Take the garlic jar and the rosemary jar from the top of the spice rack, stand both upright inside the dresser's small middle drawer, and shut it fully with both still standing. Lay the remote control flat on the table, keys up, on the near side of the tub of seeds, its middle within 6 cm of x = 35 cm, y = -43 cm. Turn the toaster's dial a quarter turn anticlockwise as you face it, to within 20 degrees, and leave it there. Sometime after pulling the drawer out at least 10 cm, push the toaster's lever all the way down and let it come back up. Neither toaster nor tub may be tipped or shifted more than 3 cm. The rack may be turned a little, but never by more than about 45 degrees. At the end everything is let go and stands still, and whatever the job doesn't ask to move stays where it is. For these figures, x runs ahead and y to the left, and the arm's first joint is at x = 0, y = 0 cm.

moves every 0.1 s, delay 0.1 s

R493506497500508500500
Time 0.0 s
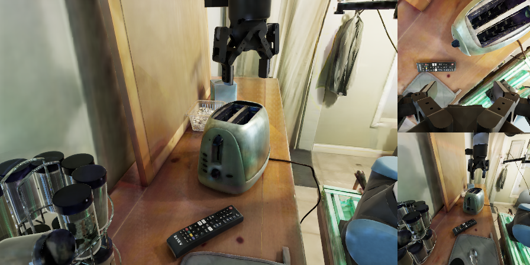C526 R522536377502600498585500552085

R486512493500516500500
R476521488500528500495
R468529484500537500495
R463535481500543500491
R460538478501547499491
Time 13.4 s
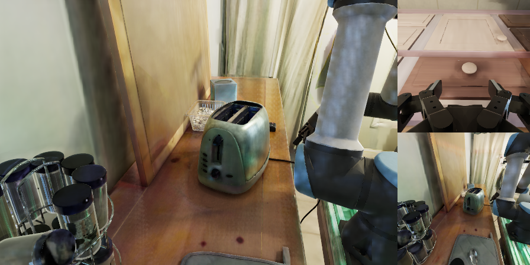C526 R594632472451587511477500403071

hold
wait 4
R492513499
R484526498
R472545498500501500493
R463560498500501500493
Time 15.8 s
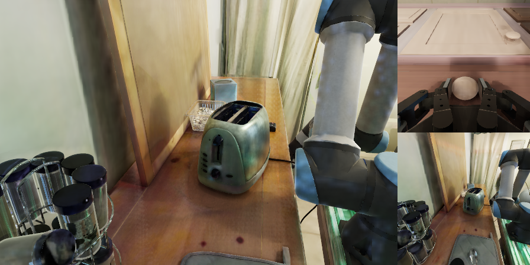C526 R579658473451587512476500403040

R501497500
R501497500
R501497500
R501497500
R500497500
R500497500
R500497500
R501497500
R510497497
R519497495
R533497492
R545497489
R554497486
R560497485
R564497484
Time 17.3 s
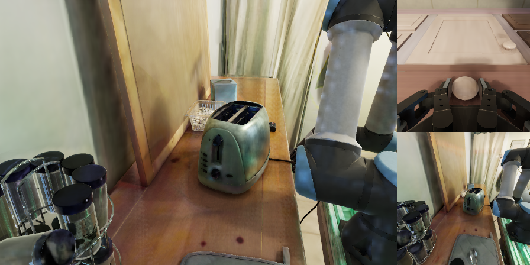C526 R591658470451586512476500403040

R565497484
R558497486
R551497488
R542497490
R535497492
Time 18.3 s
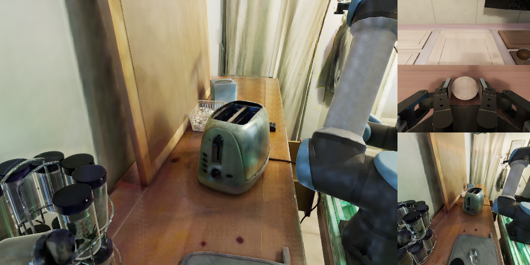C526 R613658464451586512476500403040

R503497500
R503497500
R503497500
R503497500
R503497500
R502497500
R502497500
R502497500
R502497500
R502497500
R502497500500500500524
R502497500500500500524
R502497500500500500524
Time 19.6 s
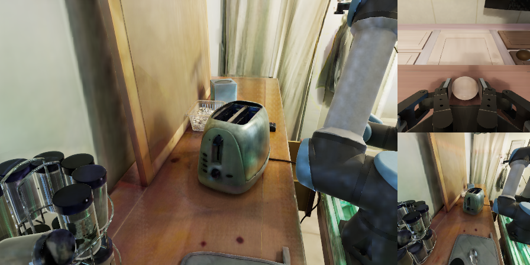C526 R613658464451586512476500403040

R502497500500500500524
R502497500500500500523
R502498501500500499509
R502498501
R502498501
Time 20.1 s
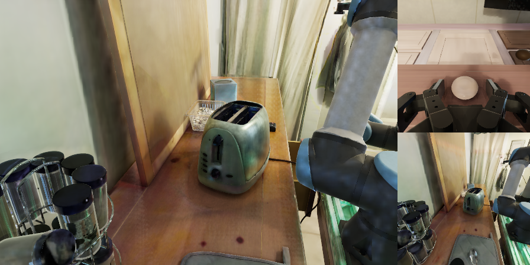C526 R613658464451586511476499403063

R502498501
hold
hold
hold
hold
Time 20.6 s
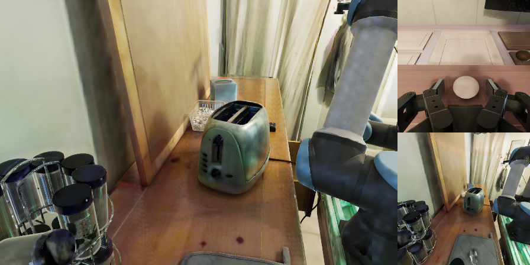C526 R614657464452587512476500403063

R500485499
R500469499
R501446499
R502429498
R496417499
R490411500500500498500
R474414502499500494500
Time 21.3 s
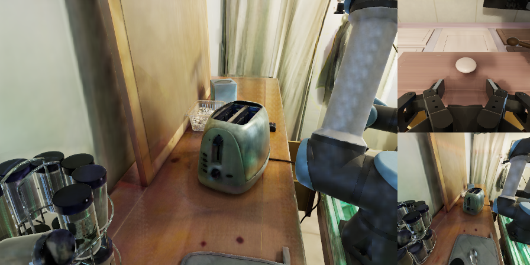C526 R614638464452587511476500403063

R459418504498500491500
R446423504497501489500
R438427504497501488500
R432430501497503489500
R429433498497505490500
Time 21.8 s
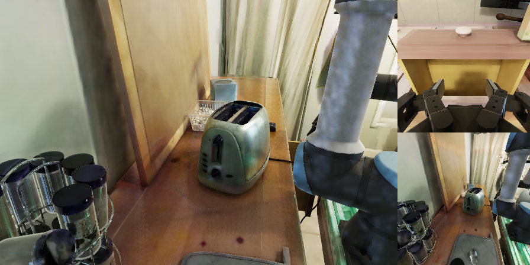C526 R600614466461592509476500403063

R426435493498507492500
R425437489498509494500
R424439485498511496500
R423441482498513497500
R423442481498514498500
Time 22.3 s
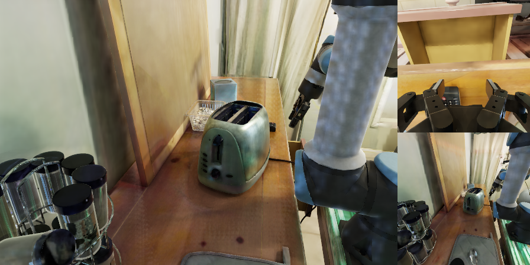C526 R578595463469594510467499406063

R422442480499514498500
R422442480499514498500
R422442480499514498500
R422442479499514499500
R422442479499514499500
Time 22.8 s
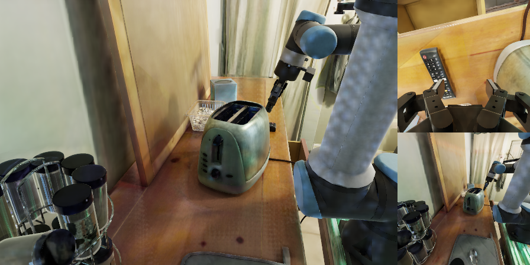C526 R555578458472595513453499411063

R423443475499514499495
R423444472498514499495
R426447464498514499495
R427451456498514498490
R432457446499513498500
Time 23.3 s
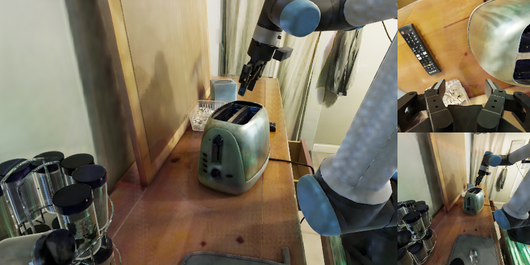C526 R532561450476596516441498419059

R436462437499513498500
R443469428499511499500
R448474422499511499504
R454480416499510499505
R458484413499509499505
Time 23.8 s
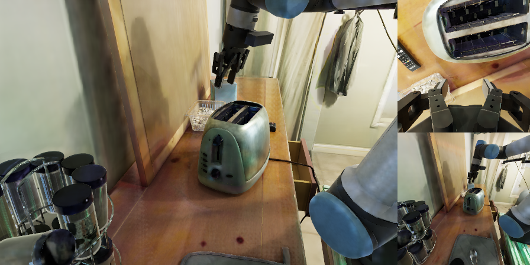C526 R514551429480596517431498427054

R461487411499508499505
R462489410499508499500
R463490409499508499500
R463490409499508499500
R464490408499508499500
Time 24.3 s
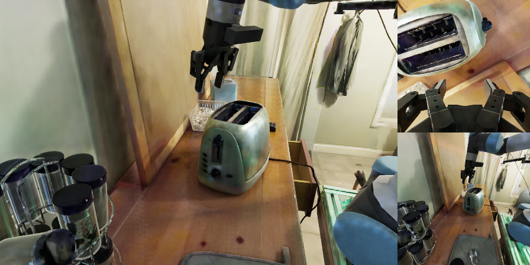C526 R502547403482597518425498434059

R464490408499508499500
R464491408499508499500
R464491408499508499500
R463491409499508499500
R463491409499508499500
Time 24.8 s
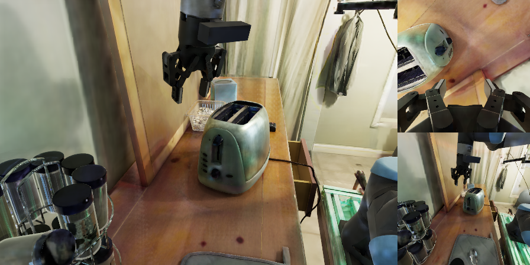C526 R491543375484597518420498441059

R463491408499508499500
R463492408499508499500
R463492408499508498500
R463492408500508498500
R462493408500508498500
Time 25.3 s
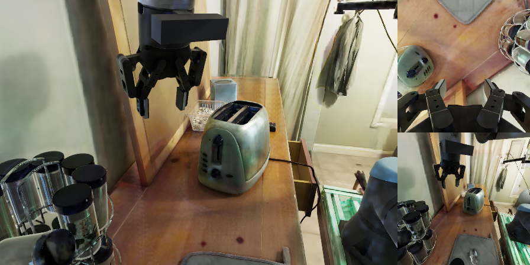C526 R480540348487597519415499448059

R462493408500508498500
R460495408499509499500
R458496409499509499500
R460499417499509499500
R462500425499508499500
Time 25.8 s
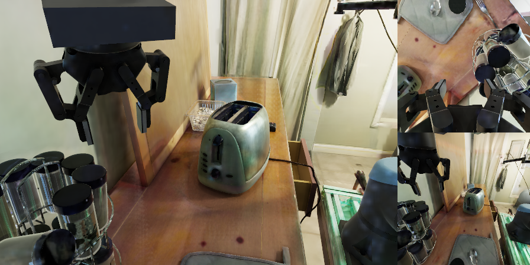C526 R468538321490598519410499456059

R472502446500506499500
R482503464500504499500
R490503480
R495503490
R497503495
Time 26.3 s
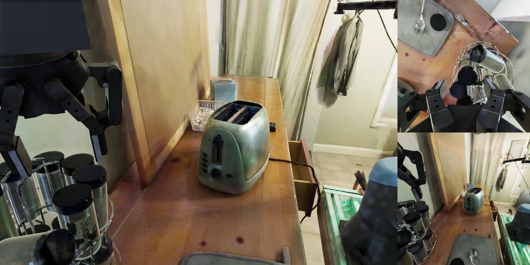C526 R462537308491598519408499460059

R498503497
R499503499
R499502500
hold
hold
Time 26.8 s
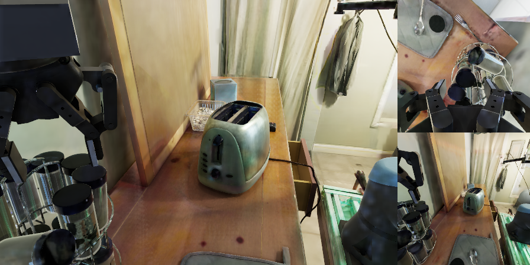C526 R461538307492598519408500461059

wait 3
R498504507
R495509513
R492513518
R490515522
R492523518
R495530513
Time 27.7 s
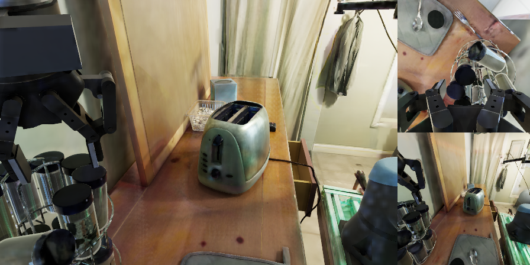C526 R459541312492598520408500460059

R497537507
R499542504
R500535502
R500527501
R500517500
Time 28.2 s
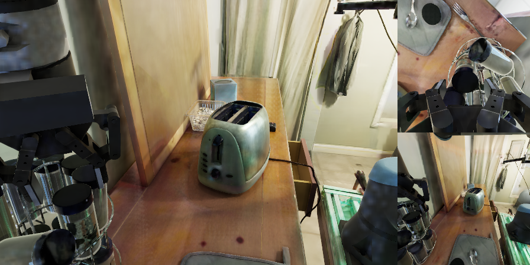C526 R458552314492598520408500460059

R500510500
R500506500500500500460
R500504500500500500460
R500503500500500500460
R500502500
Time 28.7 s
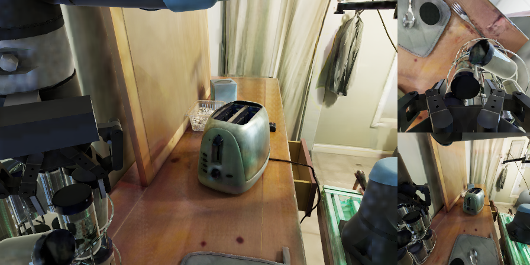C526 R458554314491598520408500460049

R500501500500500500460
R500501500500500499460
R501501500500500499460
R501501500500500499460
hold
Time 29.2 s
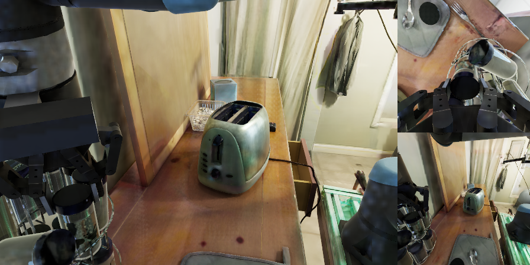C526 R458554314492598520408500460041

hold
R500491500
R500480500
R500463500
R500447500
R504433499
R507423497
R518428509500499500490
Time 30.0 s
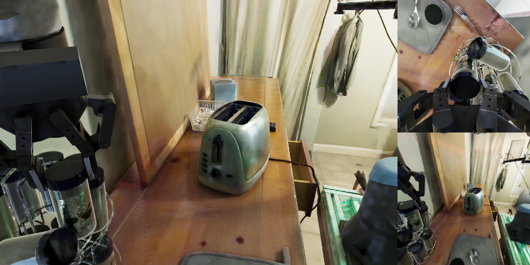C526 R459541314492598520408501460041

R529436522500498500490
R538457542500496501490
R543476560499495501490
R545491573499494501490
R546501580500494501490
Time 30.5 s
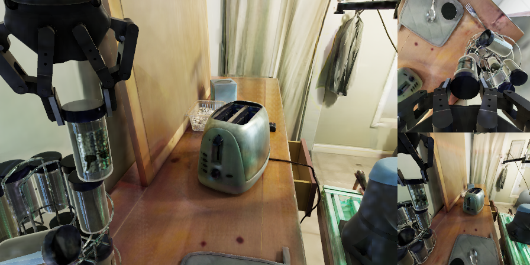C526 R468528324492598519410500457041

R546505584500493500490
R546507586500492500490
R545507587500492500490
R544506588500491501490
R543506588500490501490
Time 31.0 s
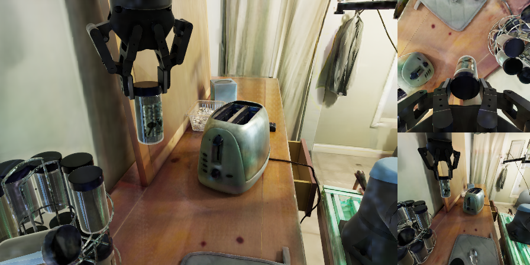C526 R481530350490598518413501450041

R542505589500490501490
R541504589500489501490
R541504589500489500490
R541504590500489500490
R541504590500489500490
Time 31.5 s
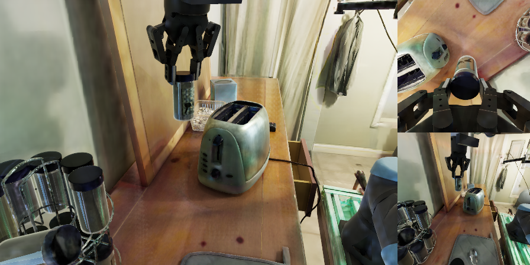C526 R493532377488598516419500441041

R540504590500489501490
R540503590501489501490
R540503590501489501490
R540503590501489501490
R541504589501489500490
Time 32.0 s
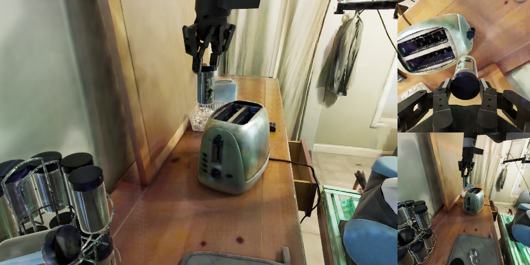C526 R504534405486598515427500432041

R541504589500489500490
R546508586500488500490
R549511584500488500490
R557518575500487501490
R564524568500486501490
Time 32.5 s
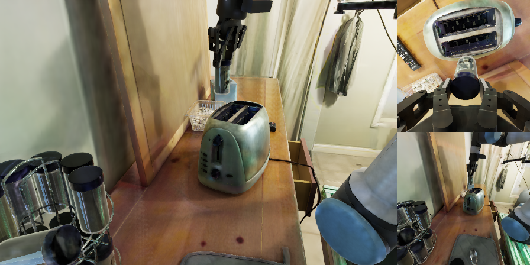C526 R517536431485598513435500424041

R571533553500485501490
R576539541501484500490
R579545527501484500490
R581548516501484500490
R582550509501484500490
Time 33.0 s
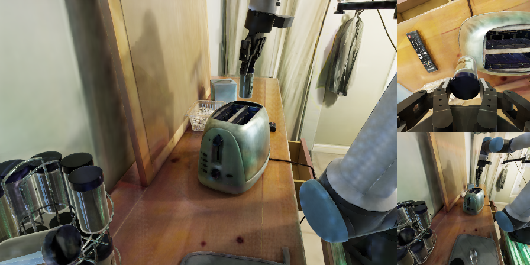C526 R539548445482598510449500414041

R582551504500484500490
R582552502500484500490
R582552501500484501490
R580554501500485501490
R579555501501485501490
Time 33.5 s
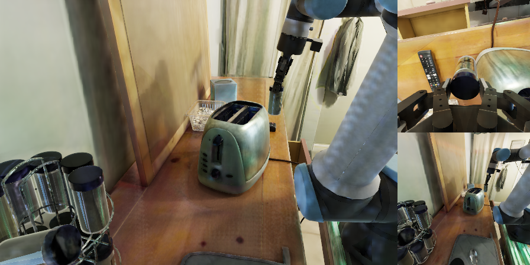C526 R564564446481598507464499407041

R570560505501487500490
R562564508501489500490
R548568513501492500490
R537571516500495500490
R528573519500497500490
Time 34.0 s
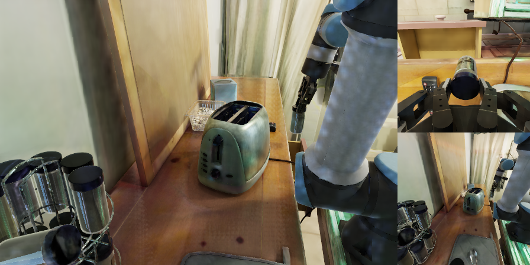C526 R583583449480598505475500403041

R521574521
R516571520
R513567520
R509549514
R506532509
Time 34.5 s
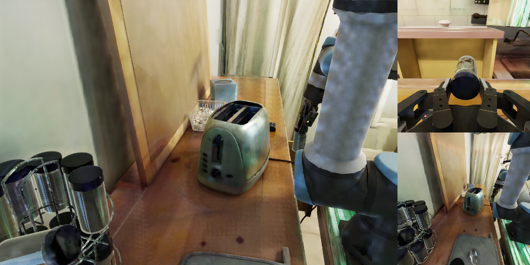C526 R589604455480598505476500403041

R504518505
R502508503
R502504502
R501501501
hold
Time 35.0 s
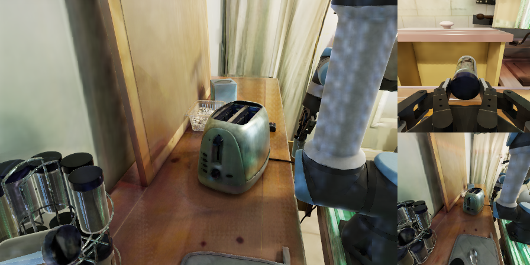C526 R589609456480598505476500403041

hold
hold
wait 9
R500512500
R500525500
R500542499
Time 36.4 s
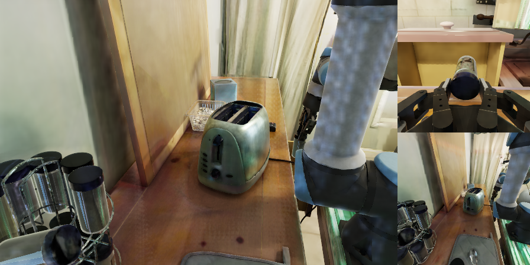C526 R590610456480598505476500403041

R500557499
R499566498
R499572498
R499572497
R499570497
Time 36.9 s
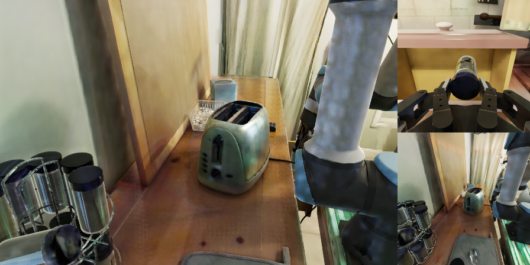C526 R590627457480598505476500403041

R499563497
R499556497
R499546497
R499538497
R499528497
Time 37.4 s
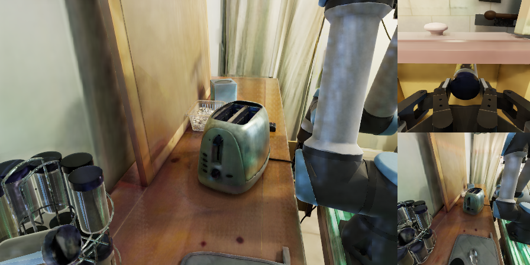C526 R590644457480598505476500403041

R499521497
R499515497
R499511497
R499507498500500500514
R499505498500500500513
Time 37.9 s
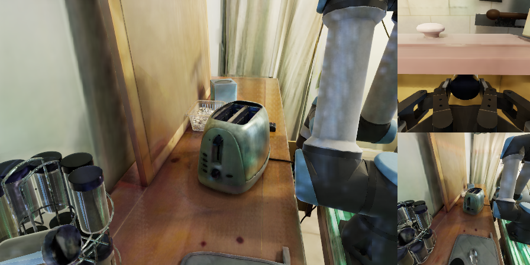C526 R590649456480598505476500403041

R499503498500500500513
R499503498499500500513
R499502497499500500513
R499502497
R499502498
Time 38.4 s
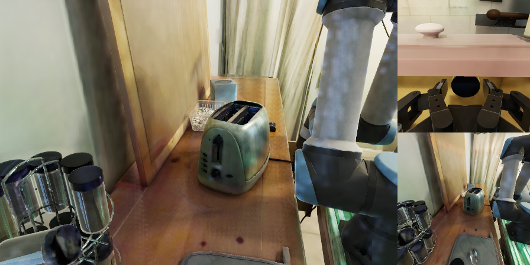C526 R590650456480598505476500403054

R499501498
hold
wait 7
R500488501
R500476501
R500457501
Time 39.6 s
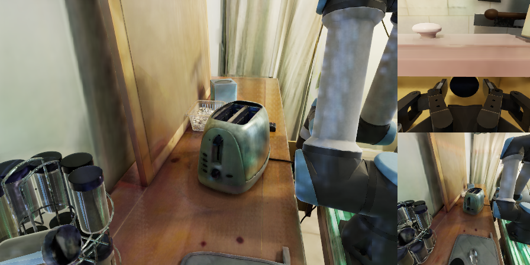C526 R589649455480598504476499403054

R501441501
R501425501
R501415501
R499408501
R498404500
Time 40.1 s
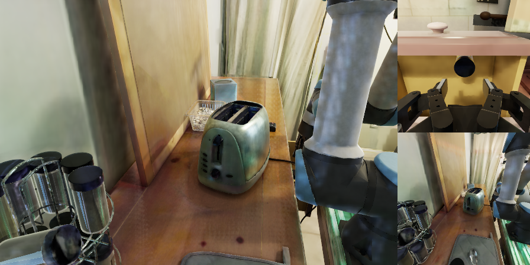C526 R589629456480598504476499403054

R488404499501496500500
R478405497501492499500
R462413496502486498500
R448420494502481497500
R438427493502477496500
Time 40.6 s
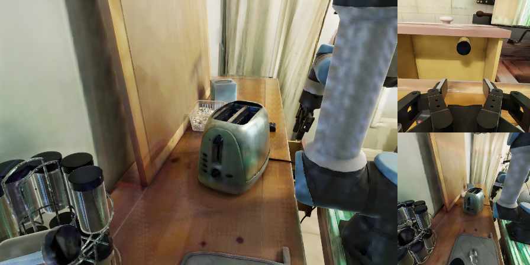C526 R583602455480598504484500401054

R431432492502475496500
R427434492502473496500
R425436491502473496500
R424436491502472496500
R424437491503472495500
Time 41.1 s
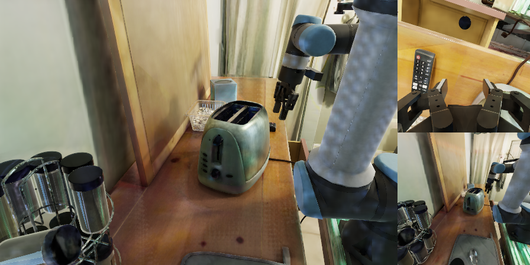C526 R562582453484599500510502401054

R424438487503472495495
R423440484503472495495
R424445474502471495494
R425449465502471495490
R429458453502471495500
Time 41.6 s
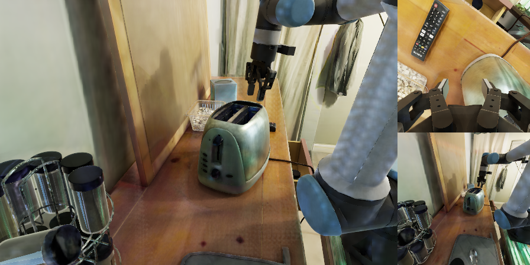C526 R539564448489599499539503408050

R433465443502471496500
R440475432502472496500
R445482424502473496500
R451489418502475496500
R456493415502476496500
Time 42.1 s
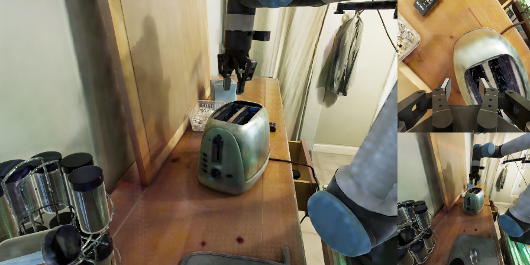C526 R520556428494600498564502423045

R459497412502477496500
R461499411502477497500
R462506411504479498500
R462512411505481499500
R464524415509486501500
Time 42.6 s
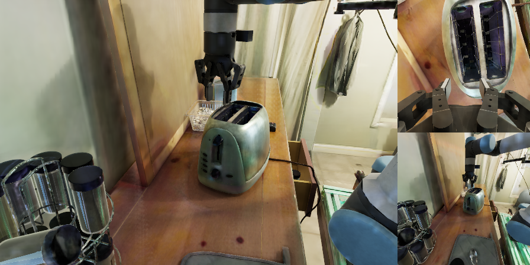C526 R508556402498600500580502440045

R466534418513491504500
R470546425518497508500
R474555430523501511500
R483558441528505515500
R491558450532507518500
